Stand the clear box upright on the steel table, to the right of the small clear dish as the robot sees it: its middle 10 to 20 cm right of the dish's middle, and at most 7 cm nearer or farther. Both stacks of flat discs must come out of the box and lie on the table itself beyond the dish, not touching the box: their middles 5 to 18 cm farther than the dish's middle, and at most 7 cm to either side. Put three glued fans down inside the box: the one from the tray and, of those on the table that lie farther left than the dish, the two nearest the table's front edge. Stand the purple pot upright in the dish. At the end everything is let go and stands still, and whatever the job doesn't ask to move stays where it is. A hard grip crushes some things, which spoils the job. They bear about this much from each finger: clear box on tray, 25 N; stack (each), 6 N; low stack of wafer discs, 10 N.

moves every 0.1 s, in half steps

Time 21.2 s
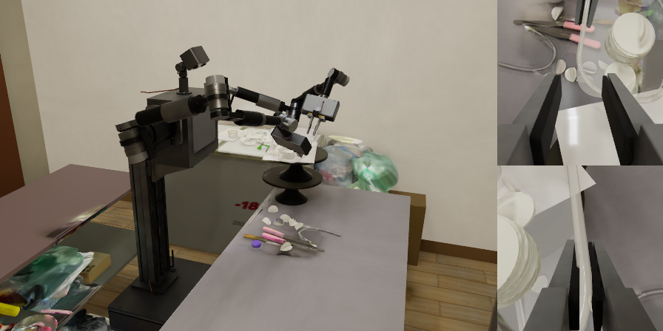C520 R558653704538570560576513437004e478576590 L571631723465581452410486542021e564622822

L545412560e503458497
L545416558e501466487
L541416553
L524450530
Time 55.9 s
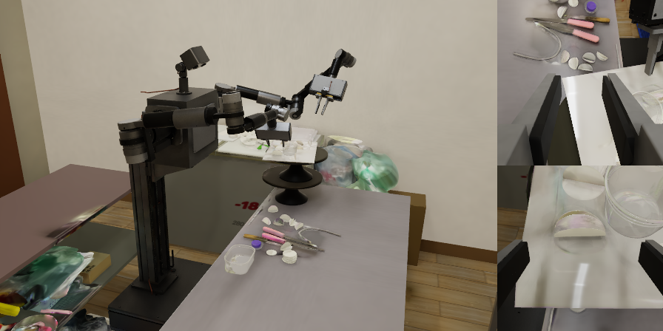C520 R534652741516572568598499478062e490593607 L580613736465580452410486541022e564616817

hold
hold
R500508506
R502518510
R500522513
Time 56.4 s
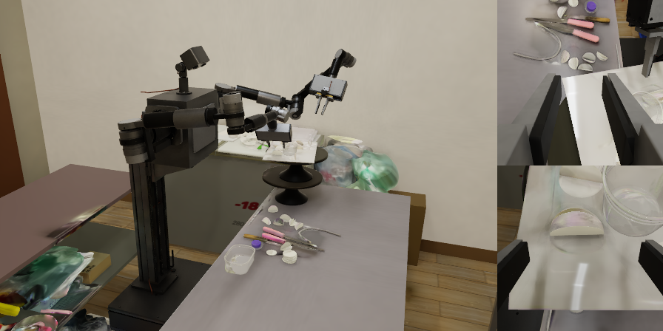C520 R534654742516572567598499478062e490594608 L580613736465580452410486541022e564616817

R500522513501498502500
R500522513
R500524513
R499522513498498501500
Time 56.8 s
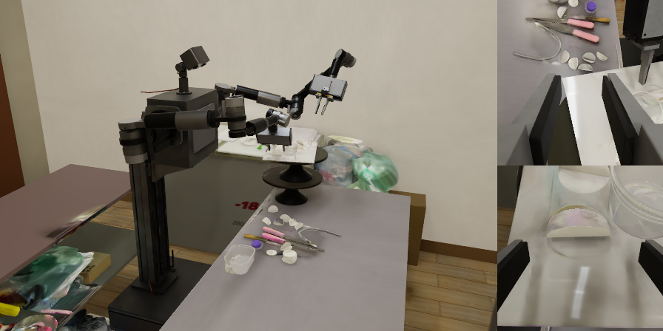C520 R535659744515572568598500479062e491597610 L580613736465580452410486541022e564616817

R500522513
R501520515
R502520516
R502516516e506522515
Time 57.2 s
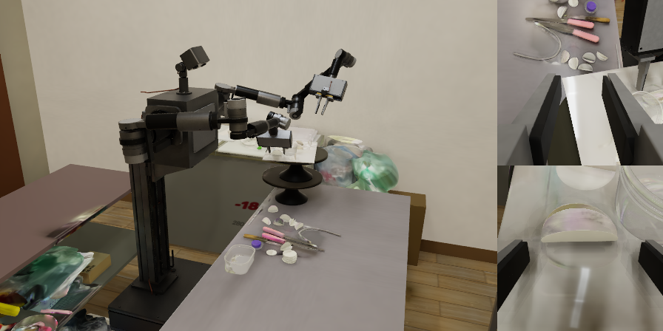C520 R535663747515573567598499479062e492600613 L580613736465580452410486541022e564616817

R502512516e506522515
R502508516
R500508513
R500504506500498500484
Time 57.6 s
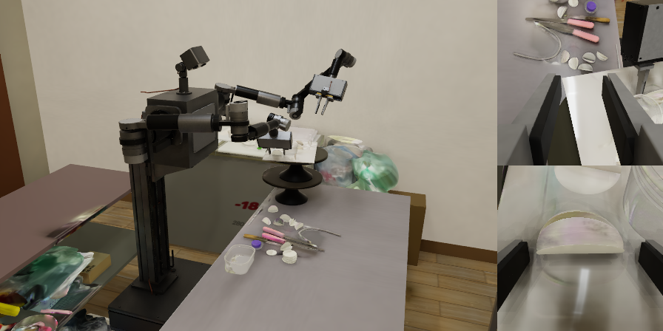C520 R536665750514573567598499480057e493602616 L580613736465580452410486541022e564616817

R501502502500500500484
R500500500500500500494
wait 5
R499492496
R498482490
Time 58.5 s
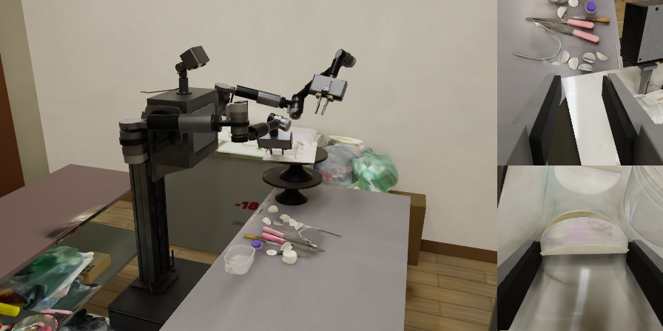C520 R535665750514573567598500480048e493602615 L580613736465580452410486541022e564616817

R497452474
R494424460
R488412445494514500500
R484412433486528503500
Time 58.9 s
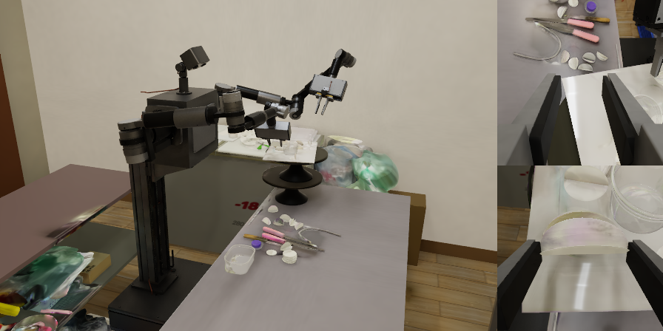C520 R533650741517575564596501473048e490591609 L580613736465580452410486541022e564616817

R491448459491516499500
R500484487
hold
hold
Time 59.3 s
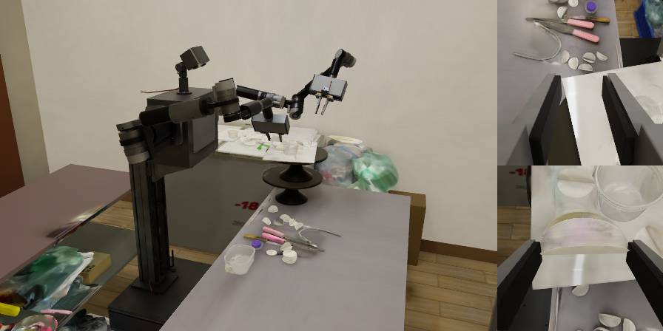C520 R532645737521576561595499469048e487583606 L580613736465580452410486541022e564616817

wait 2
R505502492e500504494
R515510465e495516470
R526524426502500499500e489530436
R536540389e478546406
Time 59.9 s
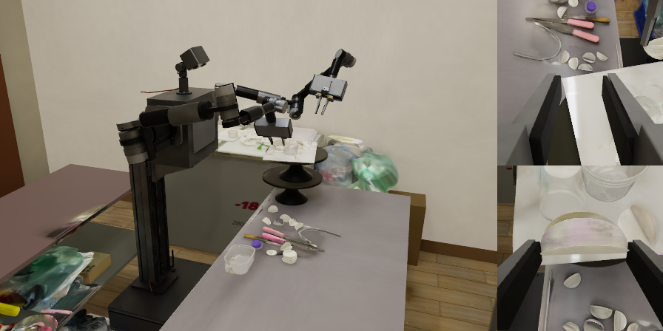C520 R536648727521576562595498470048e485587597 L580613736465580452410486541022e564616817

R537558357504502499500e464560383
R528576334e445572367
R513596314504502500500e425580359
R491612303e403584359
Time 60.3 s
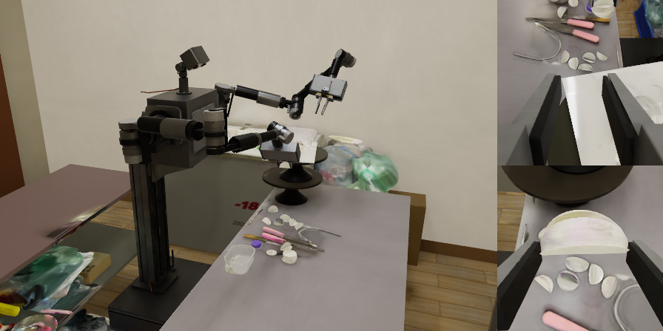C520 R540665691522574564595497470048e472602571 L580613736465580452410486541022e564616817

R467626295e380582365
R439630301499504503500e363576376
R416630311e350566393
R397624329499504503500e342552411
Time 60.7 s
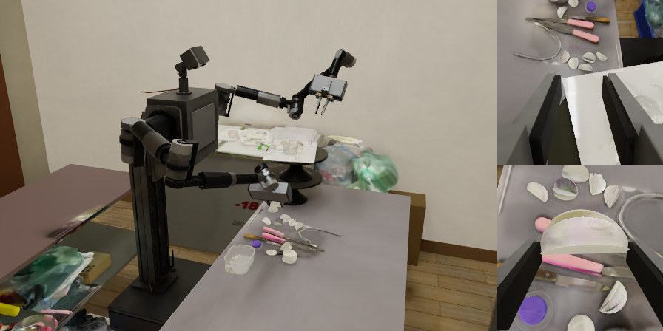C520 R526692651522574563595497470048e444616547 L580613736465580452410486541022e564616817

R382614347497506503500e342538430
R376598371497504503500e351524448
R382578394498502505500e368512465
R398560418498502505500e392502478
